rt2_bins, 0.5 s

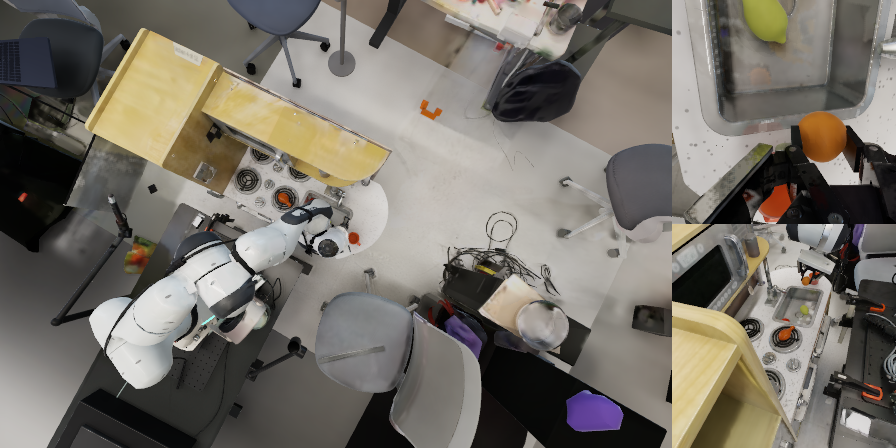R 581 -342 54, 33 -1 -94, 94 6 33, 38. Camera 492 -351 1275, 7 4 -100, 49 -87 0

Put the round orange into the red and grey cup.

0 122 92 135 121 146 126 255
